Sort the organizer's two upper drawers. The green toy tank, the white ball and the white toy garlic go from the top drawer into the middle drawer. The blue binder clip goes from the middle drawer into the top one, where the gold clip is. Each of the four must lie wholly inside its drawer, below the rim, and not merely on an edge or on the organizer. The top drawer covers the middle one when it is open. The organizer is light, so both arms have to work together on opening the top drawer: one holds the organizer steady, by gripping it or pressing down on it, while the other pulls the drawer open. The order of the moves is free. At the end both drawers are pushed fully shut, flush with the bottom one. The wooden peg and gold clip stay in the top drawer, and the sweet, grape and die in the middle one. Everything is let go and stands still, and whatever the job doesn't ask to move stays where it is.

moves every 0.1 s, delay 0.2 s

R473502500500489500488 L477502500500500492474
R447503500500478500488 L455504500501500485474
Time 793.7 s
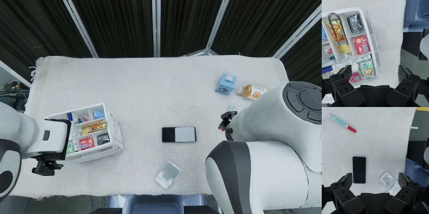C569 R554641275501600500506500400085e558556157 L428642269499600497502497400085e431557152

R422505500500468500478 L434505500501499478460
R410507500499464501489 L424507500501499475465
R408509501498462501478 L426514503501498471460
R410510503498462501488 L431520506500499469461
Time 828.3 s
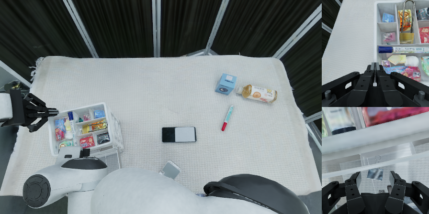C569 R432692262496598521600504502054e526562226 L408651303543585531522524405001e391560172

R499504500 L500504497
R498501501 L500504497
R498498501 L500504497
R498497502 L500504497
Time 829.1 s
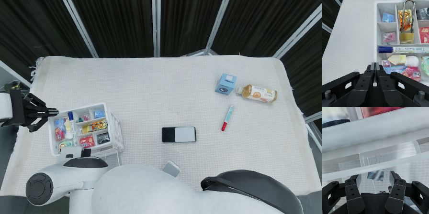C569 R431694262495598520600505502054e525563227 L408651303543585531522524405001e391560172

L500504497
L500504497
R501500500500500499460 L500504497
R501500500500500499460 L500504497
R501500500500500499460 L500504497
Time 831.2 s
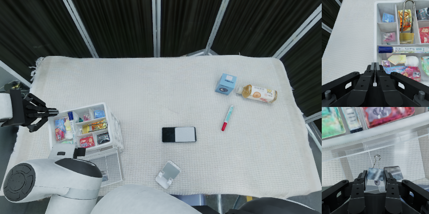C569 R436677255498600505600502496030e533555216 L408651303543585531522524405001e391560172

R581499514500530497490 L500504497
R584500516501534497490 L500504497
R586500518502537497490 L500504497
R586499519502539497490 L500504497
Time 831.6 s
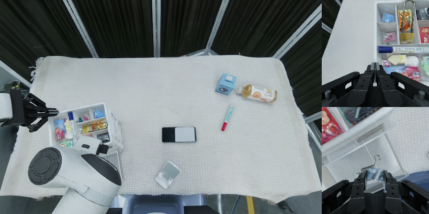C569 R455676258502600500595498469030e538551203 L408651303543585531522524405001e391560172

R577507519502540497490 L500504497
R567515519501542497490 L500504497
R548529519501541497490 L500504497
R532541520500540498490 L500504497
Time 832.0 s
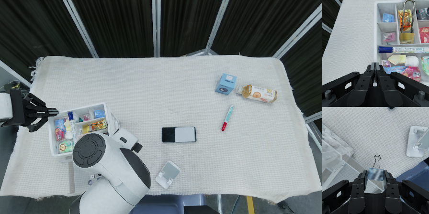C569 R474677263505600499579496439030e541549195 L408651303543585531522524405001e391560172

R517552521500539499490 L500504497
R506561521498538500490 L500504497
R499563516497530502490 L500504497
R495560513496523503490 L500504497
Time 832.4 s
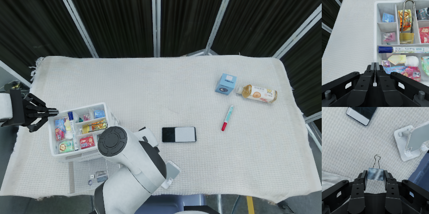C569 R486687270510600499543495410030e542551204 L408651303543585531522524405001e391560172

R494552509496514504490 L500504497
R495544507497508503490 L500504497
R495534504498504502490 L500504497
R494525502 L500504497
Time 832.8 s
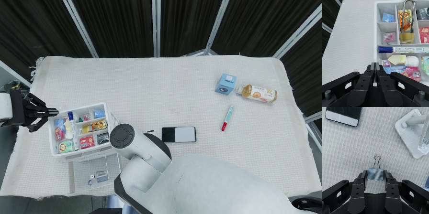C569 R486704272508600494525493404030e543556224 L408651303543585531522524405001e391560172

R494515502 L500504497
R495507503 L500504497
R497503504 L500504497
R499501504 L500504497
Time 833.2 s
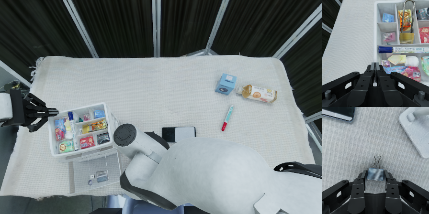C569 R485710271508599492524491403030e542560232 L408651303543585531522524405001e391560172

R499501504 L500504497
R500501503 L500504497
R500501502 L500504497
L500504497
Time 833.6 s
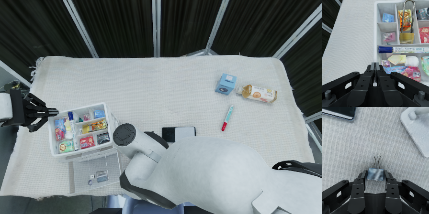C569 R485710272508599493524491403030e542560232 L408651303543585531522524405001e391560172

L500504497
R500502498 L500504497
R500501498 L500504497
R501501498 L500504497
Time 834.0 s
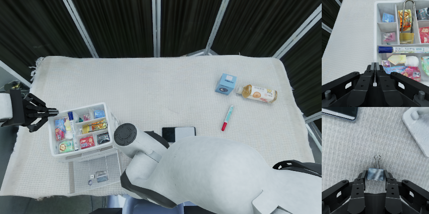C569 R484710273507600494524492403030e542560232 L408651303543585531522524405001e391560172

L500504497
L500504497
L500504497
R501500499501500500514 L500504497
R501500500501500500512 L500504497
R501500500500500500512 L500504497
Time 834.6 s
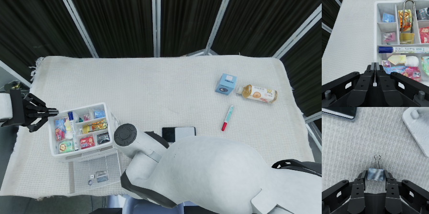C569 R484710273507600494524492403030e542560233 L408651303543585531522524405001e391560172

R501499500500500500506 L500504497
L500504497
L500504497
L500504497
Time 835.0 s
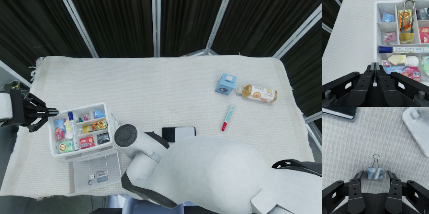C569 R484710272506600494524493403042e542560231 L408651303543585531522524405001e391560172

L500504497
L500504497
L500504497
L500504497
R499477501 L500504497
R498455503 L500504497
R501435504500495500500 L500504497
R508422505502491499500 L500504497
R510424504503481498495 L500504497
R510432500503473498495 L500504497
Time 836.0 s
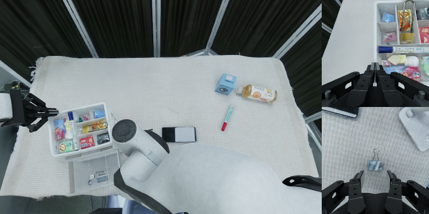C569 R482701273504600492524491403042e543556225 L408651303543585531522524405001e391560172

R508441496503467498491 L500504497
R504447495502464499495 L500504497
R502451494501463500492 L500504497
R499451493500463500500 L500504497
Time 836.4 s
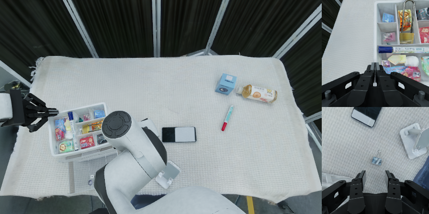C569 R484679275506600498553495415033e542550201 L408651303543585531522524405001e391560172

R494452493499463501493 L500504497
R489453493499463501500 L500504497
R480459492498463502495 L500504497
R472465491498463502500 L500504497
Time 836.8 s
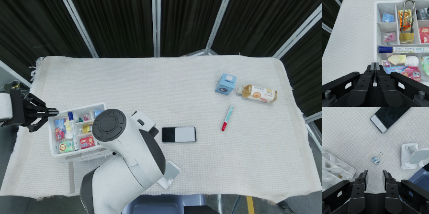C569 R484667276506600502578497437027e542549189 L408651303543585531522524405001e391560172

R458477489497463502500 L500504497
R446486488497463502500 L500504497
R435497487496463501500 L500504497
R428505488496463500500 L500504497
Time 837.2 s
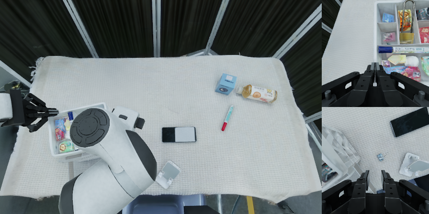C569 R474657274502600506597499474023e542549186 L408651303543585531522524405001e391560172

R422511490495463500500 L500504497
R419513492494463501500 L500504497
R439511497494473502500 L500504497
R460509500494484502500 L500504497
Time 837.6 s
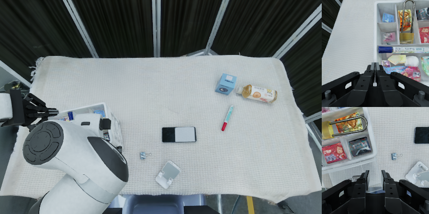C569 R454657270502600508599497510023e540550195 L408651303543585531522524405001e391560172

R480505504495492502500 L500504497
R490501504497495501500 L500504497
R494499503499496500500 L500504497
R495498503 L500504497
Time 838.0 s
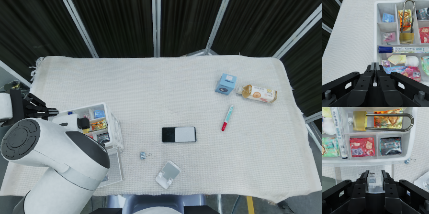C569 R446660270499600503598500522023e538551206 L408651303543585531522524405001e391560172

R496499502 L500504497
R497500500 L500504497
R498501499 L500504497
R499501499 L500504497
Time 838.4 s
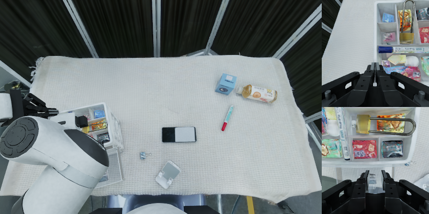C569 R445659271499600504597500524023e538551207 L408651303543585531522524405001e391560172

R500501499 L500504497
L500504497
L500504497
L500504497
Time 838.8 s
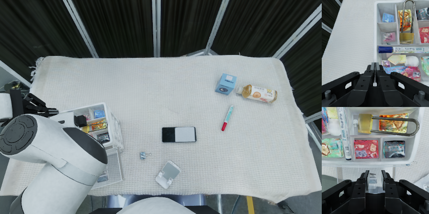C569 R444659271499600503597500525023e538552209 L408651303543585531522524405001e391560172

L500504497
R500509501 L500504497
R500519501 L500504497
R499526501 L500504497
R498531500 L500504497
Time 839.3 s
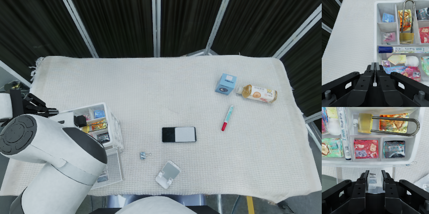C569 R444660271500600503597499526023e538552210 L408651303543585531522524405001e391560172

R497530500 L500504497
R497528499500502502500 L500504497
R498519499500503502500 L500504497
R499512499501503502500 L500504497
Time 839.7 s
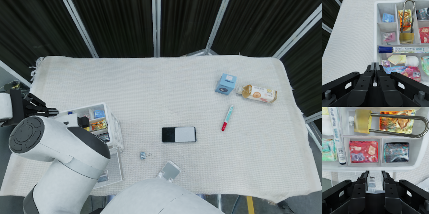C569 R444667272501600502596499526023e537554215 L408651303543585531522524405001e391560172

R500509498 L500504497
R500509498 L500504497
R500509498 L500504497
R500509498 L500504497
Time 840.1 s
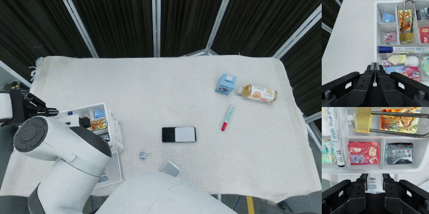C569 R444668272501600502597499526023e537554216 L408651303542585532522524406001e391560172

R500508498 L500504497
R500508498 L500504497
R500508498 L500504497
R500508498 L500504497
R500508498 L500504497
R500508498 L500504497
R500508498 L500504497
R501509496 L500504497
R502509494 L500504497
R503510487500501501500 L500504497
R505510481 L500504497
R509510466497501500500 L500504497
R512510452496501500500 L500504497
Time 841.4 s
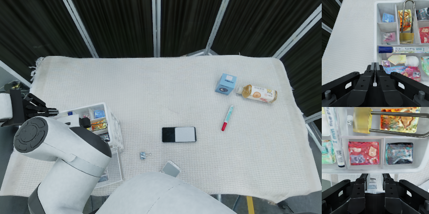C569 R444668272500600502597499525023e537554216 L408651303542585532522524406001e391560172

R516510440494501499500 L500504497
R517510434493500499500 L500504497
R517508438494500499500 L500504497
R516506444495500500500 L500504497
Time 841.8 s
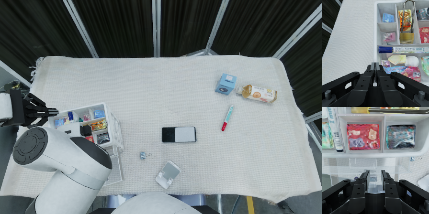C569 R446668263501600499597499524023e537552210 L408651303542585532522524406001e391560172

R512506460497500500500 L500504497
R509507473 L500504497
R507507483 L500504497
R506506489 L500504497
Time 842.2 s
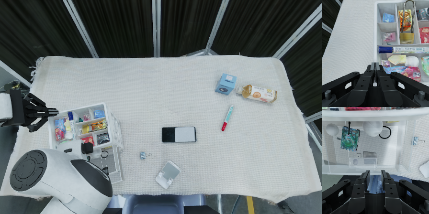C569 R449668250503600496597498524023e538550199 L408651303542585532522524406001e391560172

R505506491 L500504497
R505506491 L500504497
R505506491 L500504497
R505506492 L500504497
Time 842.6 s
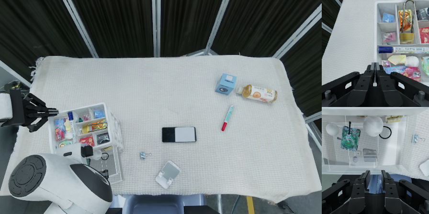C569 R449668249502600496597499524023e538550198 L408651303542585532522524406001e391560172

R505506492 L500504497
R505506492 L500504497
R505506492 L500504497
R505506493 L500504497
R505506493 L500504497
R505506493 L500504497
R505506493 L500504497
R505506493 L500504497
R505506493 L500504497
R504497495 L500504497
R504487496 L500504497
R503480498 L500504497
R501474502 L500504497
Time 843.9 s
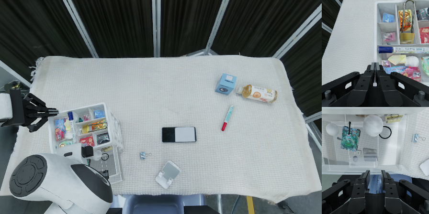C569 R449668248502600495597499524023e539550197 L408651303542585532522524406001e391560172

R495475507503502501506 L500504497
R488478510505503502506 L500504497
R478489514508506503518 L500504497
R470499517511508503512 L500504497
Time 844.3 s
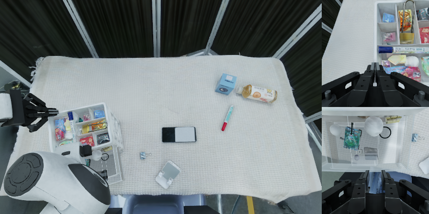C569 R448664249501600495597500524029e539550196 L408651303542585532522524406001e391560172

R458510521514511504528 L500504497
R447517523514512505517 L500504497
R456515517508509505515 L500504497
R468511510501506505500 L500504497
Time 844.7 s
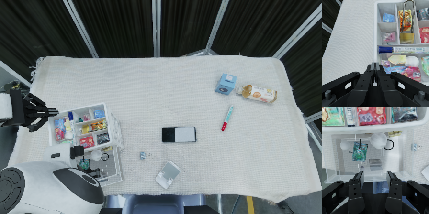C569 R440664255500599514599498515056e537551201 L408651303542585532522524406001e391560172

R481505507498503504500 L500504497
R489498508500502502500 L500504497
R493495507 L500504497
R495494506502502501500 L500504497
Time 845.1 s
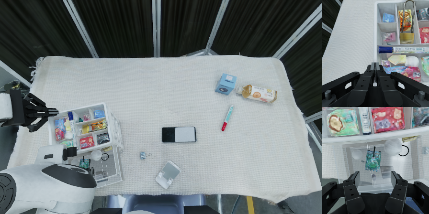C569 R434669256498599513599501512058e535553211 L408651303542585532522524406001e391560172

R496495504 L500504497
R498498503 L500504497
L500504497
L500504497
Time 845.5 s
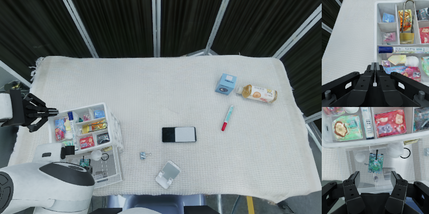C569 R432667257496599514599502510058e535553212 L408651303542585532522524406001e391560172

L500504497
L500504497
L500504497
R501506497500503500500 L500504497
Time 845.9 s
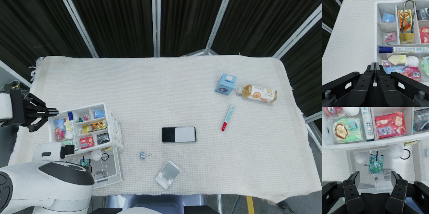C569 R432667258496599515599502510058e535553212 L408651303542585532522524406001e391560172

R501510495500506500500 L500504497
R501517496500505500500 L500504497
R501523498 L500504497
R501524500 L500504497
R500522501 L500504497
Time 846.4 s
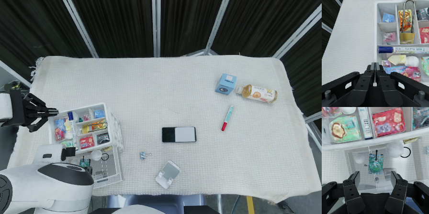C569 R432670257498599516600501505058e534554214 L408651303542585532522524406001e391560172

R499519500 L500504497
R498515500 L500504497
R498509499 L500504497
R498504499 L500504497
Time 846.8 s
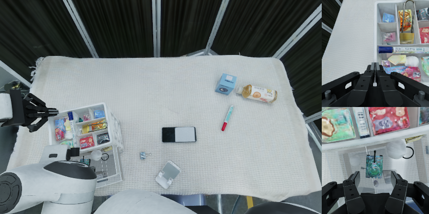C569 R433675258499599515600500504058e533556218 L408651303542585532522524406001e391560172

R498501499 L500504497
L500504497
L500504497
L500504497
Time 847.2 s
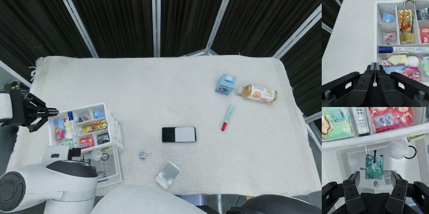C569 R432677257499599514600501505058e532557220 L408651303542585532522524406001e391560172

L500504497
R503501500 L500504497
R503501500 L500504497
R503500500 L500504497
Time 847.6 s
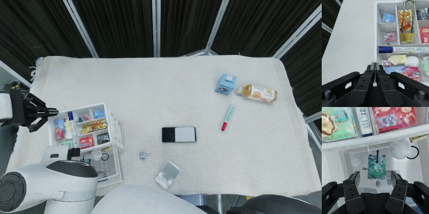C569 R431677257497599514600502505058e532557220 L408651303542585532522524406001e391560172

R502499500 L500504497
R502498501 L500504497
R501498501 L500504497
R501497501 L500504497
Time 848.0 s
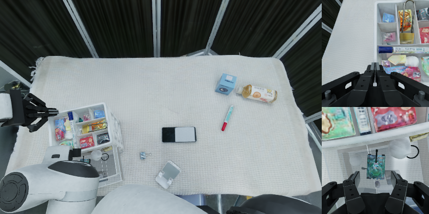C569 R432678257497599514600502505058e532557220 L408651303542585532522524406001e391560172

R501497501500500500460 L500504497
R501498501500500500460 L500504497
R501498501500500500460 L500504497
R502499500500500500460 L500504497
R502500500499500500468 L500504497
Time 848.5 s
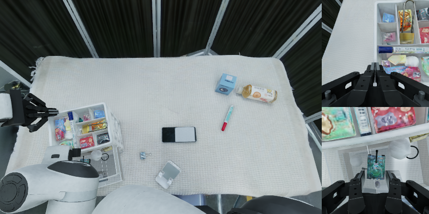C569 R432677257497599515600502505036e532557220 L408651303542585532522524406001e391560172

R502501499499500500468 L500504497
R501501500499500500468 L500504497
L500504497
L500504497
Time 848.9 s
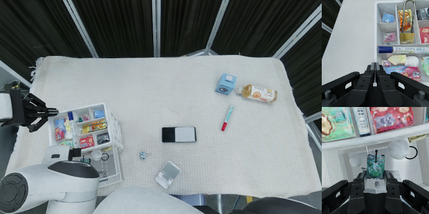C569 R432677258497599515600502505032e533556219 L408651303542585532522524406001e391560172

L500504497
L500504497
R501480493497500500490 L500504497
R502459488494500499490 L500504497
R505449486489504497490 L500504497
R509445488486508494490 L500504497
R512457485487519493490 L500504497
